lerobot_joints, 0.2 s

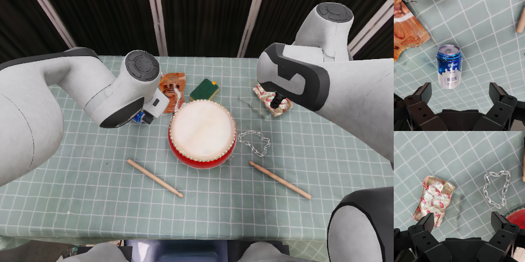R joints -6 2 -1 -133 -1 136 74, 508 -312 181, 1 -1 -100, -82 58 -1, 85. L joints -2 0 -14 -142 36 143 31, 480 168 154, 19 31 -93, -87 50 -1, 85. Camera 123 -38 854, 36 -1 -93, 0 -100 1
{"right_j1.pos": -5.9, "right_j2.pos": 2.1, "right_j3.pos": -1.0, "right_j4.pos": -133.2, "right_j5.pos": -0.7, "right_j6.pos": 135.5, "right_j7.pos": 73.9, "right_grip.pos": 100, "left_j1.pos": -1.7, "left_j2.pos": 0.0, "left_j3.pos": -13.7, "left_j4.pos": -142.5, "left_j5.pos": 35.9, "left_j6.pos": 142.8, "left_j7.pos": 30.8, "left_grip.pos": 100}

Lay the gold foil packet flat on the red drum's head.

{"right_j1.pos": -6.4, "right_j2.pos": 12.2, "right_j3.pos": -1.3, "right_j4.pos": -125.4, "right_j5.pos": 0.3, "right_j6.pos": 137.7, "right_j7.pos": 81.4, "right_grip.pos": 100, "left_j1.pos": -1.8, "left_j2.pos": 9.2, "left_j3.pos": -12.9, "left_j4.pos": -138.2, "left_j5.pos": 48.8, "left_j6.pos": 146.0, "left_j7.pos": 23.6, "left_grip.pos": 100}
